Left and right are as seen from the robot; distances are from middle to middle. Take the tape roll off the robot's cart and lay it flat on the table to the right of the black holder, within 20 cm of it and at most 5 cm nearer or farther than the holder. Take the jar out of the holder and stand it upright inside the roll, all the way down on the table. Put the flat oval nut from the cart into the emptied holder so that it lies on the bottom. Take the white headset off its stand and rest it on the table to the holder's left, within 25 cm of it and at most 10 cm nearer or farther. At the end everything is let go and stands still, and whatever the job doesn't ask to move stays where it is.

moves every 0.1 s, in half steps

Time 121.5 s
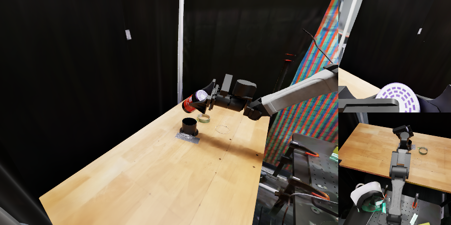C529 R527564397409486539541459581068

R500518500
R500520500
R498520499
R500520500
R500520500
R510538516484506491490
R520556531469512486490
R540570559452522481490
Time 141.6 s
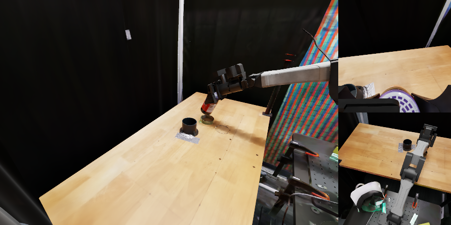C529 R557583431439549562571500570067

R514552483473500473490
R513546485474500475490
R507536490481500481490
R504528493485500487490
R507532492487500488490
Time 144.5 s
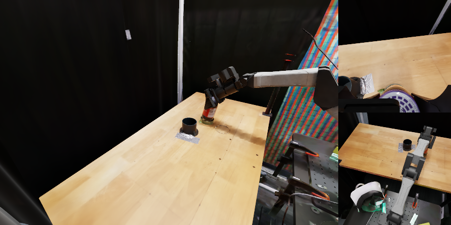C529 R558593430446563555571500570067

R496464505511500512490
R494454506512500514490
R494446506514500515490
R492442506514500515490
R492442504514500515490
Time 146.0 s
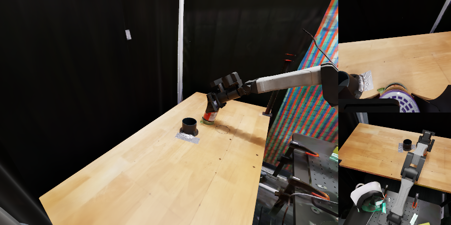C529 R560597428443559557571500570067

R501484496
R503488497503500503490
R503488497
R503488499
R503488499
R503488499
R501488496
R501488496
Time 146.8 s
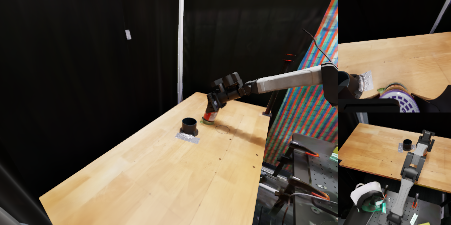C529 R560597428443558558571500570067

R503488499
R503488499
R500490500
R498488499
R499490502
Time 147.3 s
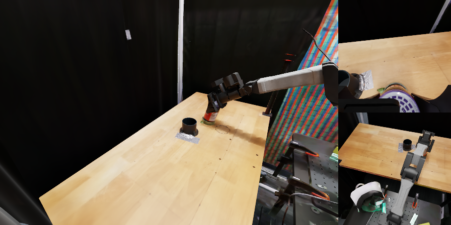C529 R561597427443559558571500570067

R499490502
R499490502
R497490503
R497492503
R497496501
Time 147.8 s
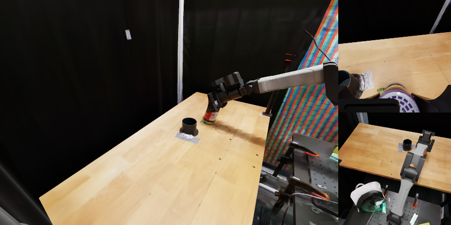C529 R561596427443558558571500570067

R497496503
R497496503
R497496503
R497496501
R499496504
R497496503
R497496501
R497496501
R499496504
R502502501497500497490
R503508497494500494490
R501508496492500491490
R501512496490500491490
R503524497487500488490
R508542494484500484490
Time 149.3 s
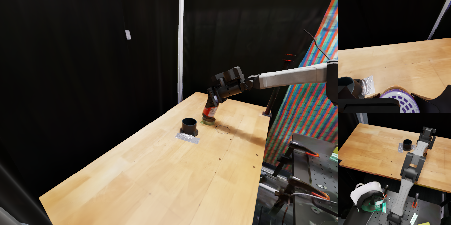C529 R559588429441555559571500570067

R509560490483500482490
R510578488479500479490
R510594488477500478490
R511602491476500476490
R512604489478500476490
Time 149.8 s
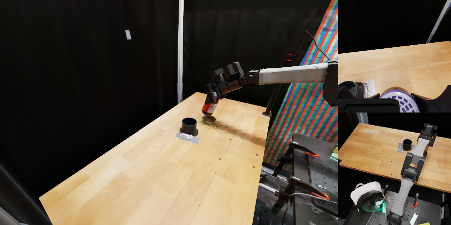C529 R558584430442556559571500570067

R510600488477500478490
R509596490479500479490
R507590492479500479490
R507590492481500481490
R509590490481500479490
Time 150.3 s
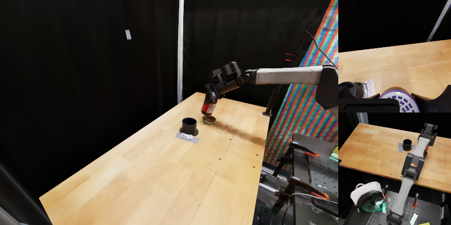C529 R557585431443558558571500570067

R511594491479500479490
R509596490479500479490
R511596491479500479490
R512598487479500479490
R512598489479500479490
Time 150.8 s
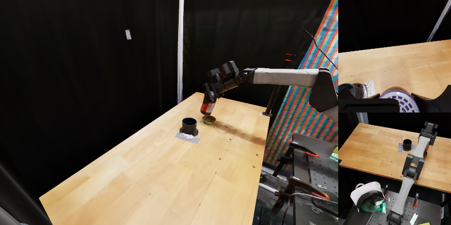C529 R556585432444560557571500570067

R512598489481500481490
R509598490481500481490
R509598490483500482490
R507596490483500482490
R512596487483500482490
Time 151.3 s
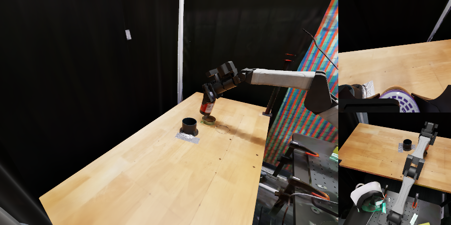C529 R555586433444560557571500570067

R512594487483500482490
R514592488483500482490
R514592488483500482490
R514592488483500482490
R513588485484500484490
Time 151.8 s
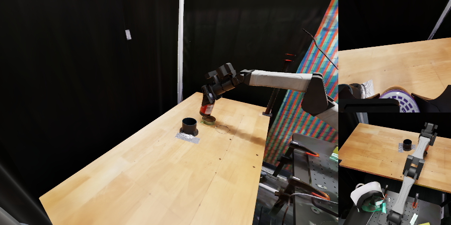C529 R555590433445563555571500570067

R513572485485500487490
R510544488490500491490
R509536490492500493490
R509534490492500493490
R509534490492500493490
R507532490494500494490
R507534490494500494490
R509534490494500494490
R509532492494500494490
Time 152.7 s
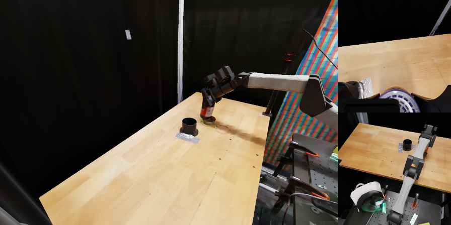C529 R555593433446564555571500570067

R512532489492500491490
R512532489492500491490
R512532489492500491490
R512532489492500491490
R512530489492500491490
R512530489492500491490
R503508497497500497490
R496488505503500503490
R491464510508500509490
R484442516514500515490
R483434516514500515490
R483426516516500516490
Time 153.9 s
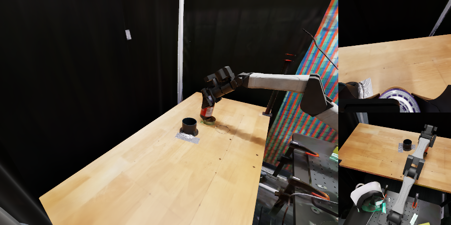C529 R555593433446563555571500570067

R483424516516500516490
R482420517516500517490
R482416517517500518490
R481412519517500518490
R479406521519500521490
R476400522523500522490
R476394522524500524490
R476390522525500527490
R487396515526500525490
R496402507524500524490
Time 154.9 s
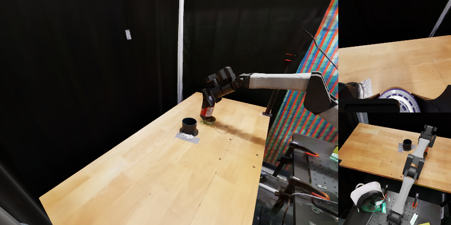C529 R555593433444561556571500570067

R507414498521500521490
R516426488514500515490
R521440481510500509490
R523450480506500506490
R514446490506502506490
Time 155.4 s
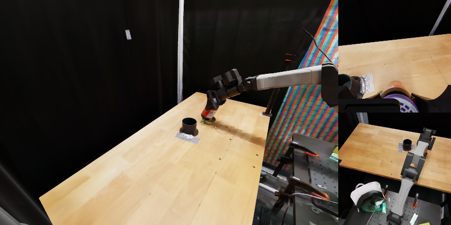C529 R560594428443560557571500571067

R508444496506502506490
R499440504506502508490
R499440504506502508490
R499440504506502508490
R499440504506502508490
R499440504506502508490
R499442504506502508490
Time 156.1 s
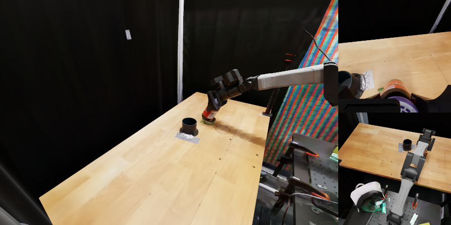C529 R561594427445562556571500571066

R496440507508502509490
R490436513513500512490
R483432520516500516490
R477426526519500519490
R477428526519500519490
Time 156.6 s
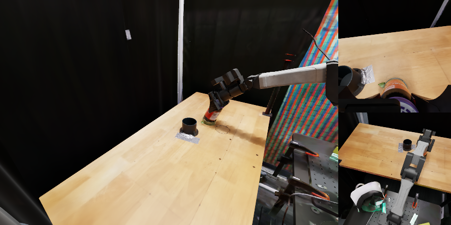C529 R563594425447565554571500570066

R477438526518500516490
R478452524516500516490
R480468523513500512490
R483476520512500510490
R487482515508500507490
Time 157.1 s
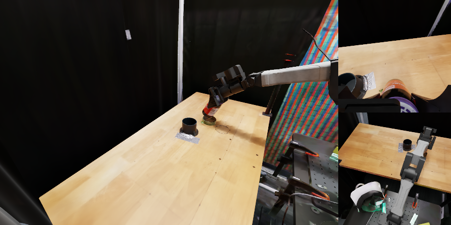C529 R561588427443559557571500570066

R493488510505500504490
R496494507
R499502504
R500510500
R503514499
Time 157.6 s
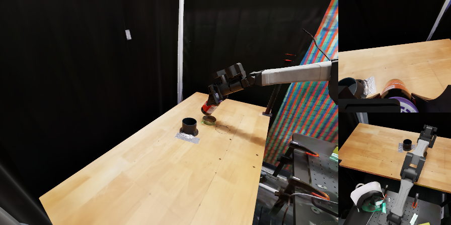C529 R560585428442556559571501570066

R503514499
R503514499
R503514499
R503514499
R503514499
R503512499
R509522492492500491490
R515532486486500485490
R516536484483500482490
R516544482481500479490
R518558483479500479490
R519572479476500476490
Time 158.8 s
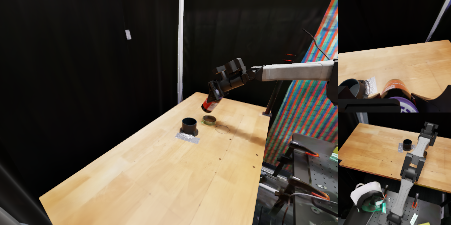C529 R560581428443558558571500570066

R522576477475500473490
R522574477475500473490
R519566479476500476490
R519560481477500478490
R513552485483500482490
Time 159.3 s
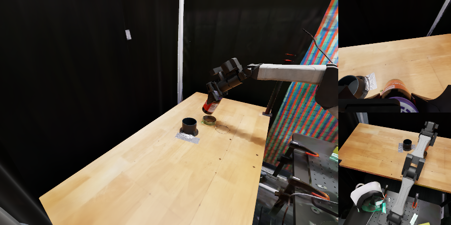C529 R560583428447565554571500570066

R507548490486500485490
R510552488487500488490
R512556487487500488490
R514560483488500486490
R514560483488500486490
R516560484486500485490
R514560483486500485490
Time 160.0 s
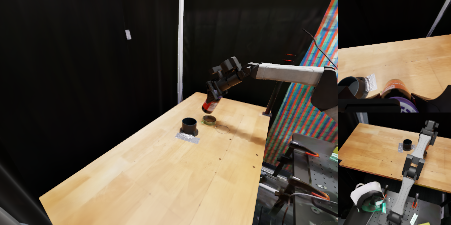C529 R560583429447566554571500570066

R513558485487500488490
R510546488489500488490
R507526492494500494490
R504510495
R500492500
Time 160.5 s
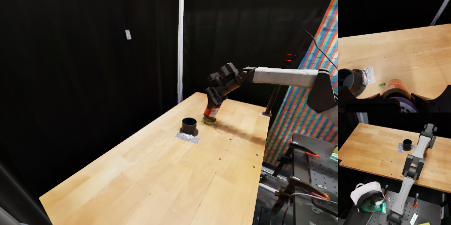C529 R562591427451572549571500570066

R497488501
R497488501
R497488501
R497488501
R497488501
R495482503
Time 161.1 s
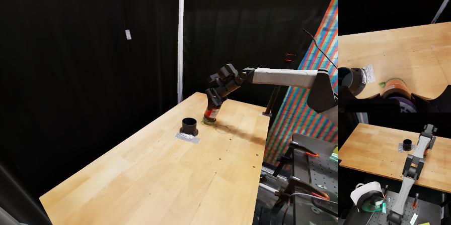C529 R562592426452573548571500570066

R494478505505500506490
R494474506505500506490
R494476505505500506490
R495478503
R497478503
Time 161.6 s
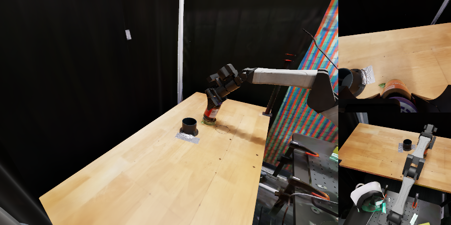C529 R562592427452572549571500570066

R497480501
R498482499
R500482500
R500484500
R500490500
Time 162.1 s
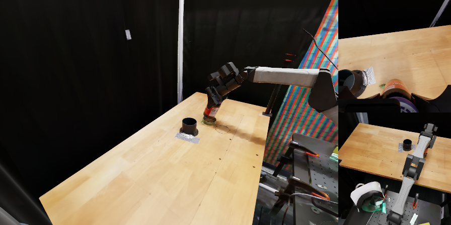C529 R561589427451571550571500570066

hold
R500506500
R500510500
R500508500
R500512500
R500514500
R500518500
R500520500
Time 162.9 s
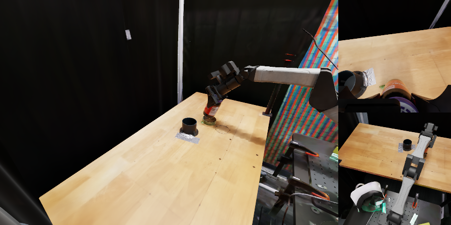C529 R561589427450570550571500570066

R503526499
R503524497
R503520497
R503512499
R500504500500500500490
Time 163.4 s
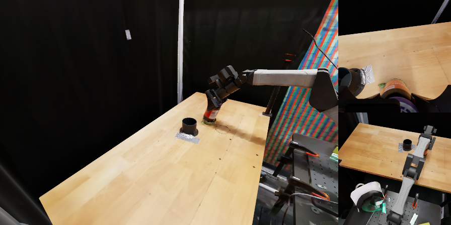C529 R562594427451572549571500570066

R500500500
R503498499
R503502497
R506504494
R506504494
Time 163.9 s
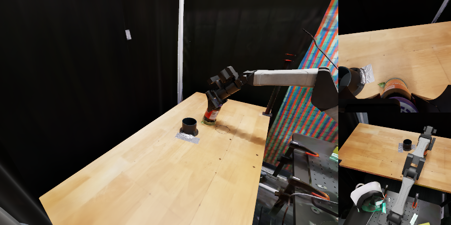C529 R562595426451572549571500570066

R506506495
R503506499
R503506499
R500508500
R503508499
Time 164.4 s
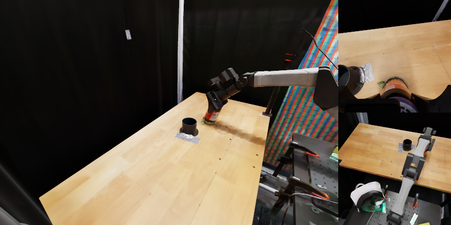C529 R563596426451572549571500570066

R503508499
R503510499
R503510499
R503512497499500497490
R504516495
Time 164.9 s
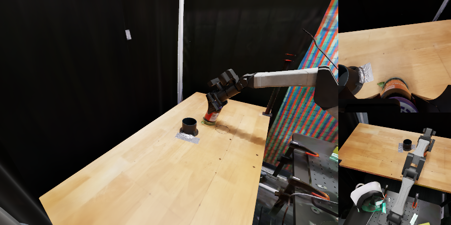C529 R563598426451572550571500570066

R506516495
R504516495
R504516493
R506516494
R506516494
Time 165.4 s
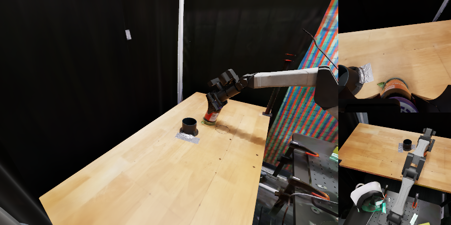C529 R563598426451571550571500570066

R506516494
R504516493
R504516493
R506516495
R506516495
R506516495
R504514495
R506516495
R497510503500500500490
R488506511505500504490
R483506516506500506490
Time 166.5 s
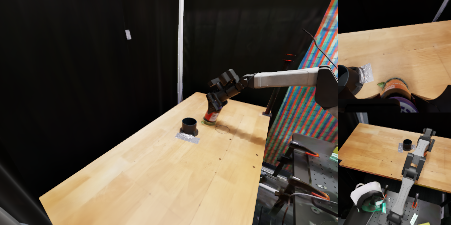C529 R563597426450571550571500570066

R478506523508500509490
R477506526510500509490
R473506527512500510490
R470508528511500512490
R470512530511500512490
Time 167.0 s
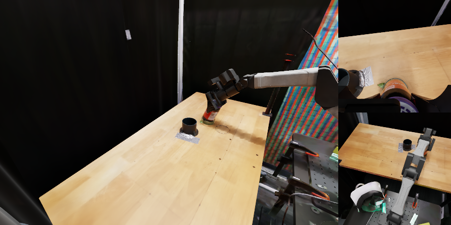C529 R561596427448568552571500570066

R472516529512500510490
R470520528512500510490
R472524529510500509490
R472526529510500509490
R472528529510500509490
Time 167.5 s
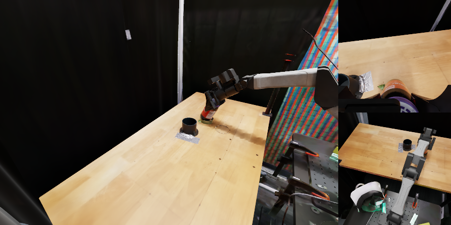C529 R559595430446564555571500570066

R472528529510500509490
R471526531510500509490
R470526530510500509490
R470528528508500507490
R473528527508500507490
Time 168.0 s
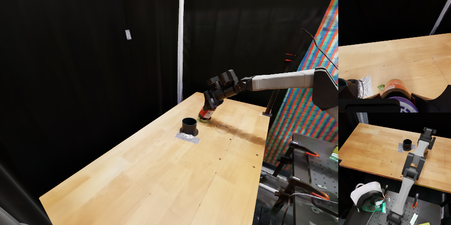C529 R557595432444560557571500570066

R475528526506500506490
R478526524505500506490
R481526521
R481524521
R479524519
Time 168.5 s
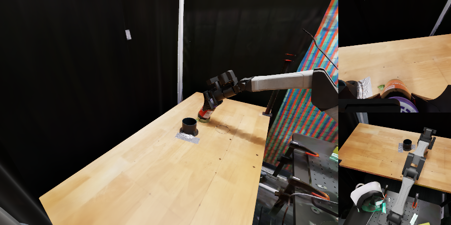C529 R556596432443559557571500570066

R481524519
R485524514
R491520508
R497518501
R503518499
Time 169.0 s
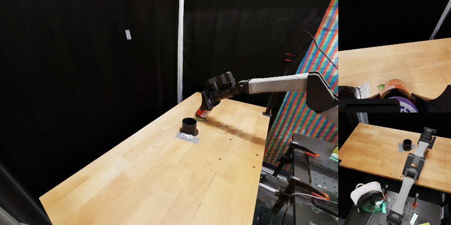C529 R553597435441556559571500570066

R504518495
R504518495
R506518495
R505516497
R504518495
R504516495
R505516497
R505516497
R504516495
R506512494495500494490
R509506490494500492490
R512502489492500491490
R516500484490500491490
R521500481489500488490
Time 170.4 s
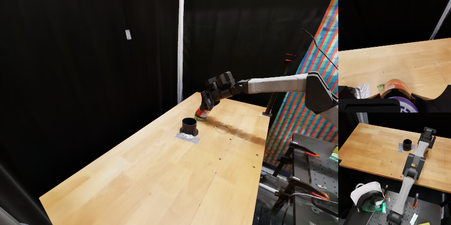C529 R553597435442556559571500570066

R521500479487500488490
R524502476488500486490
R525502474488500486490
R525502472486500485490
R530502472484500484490
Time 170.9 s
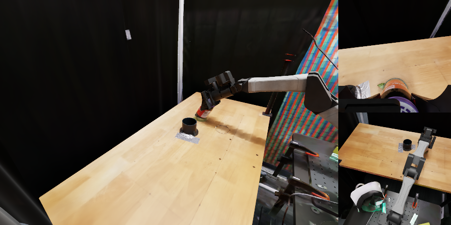C529 R554597434443559557571500570066

R530502472484500484490
R527502473486500485490
R525502472486500485490
R525502474486500485490
R527502475486500485490
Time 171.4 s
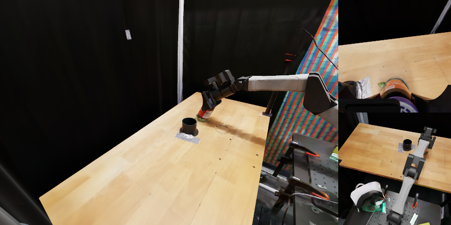C529 R555597433445563555571500570066

R527504473486500485490
R530504472486500485490
R530504472486500485490
R530506472486500485490
R528506471486500485490
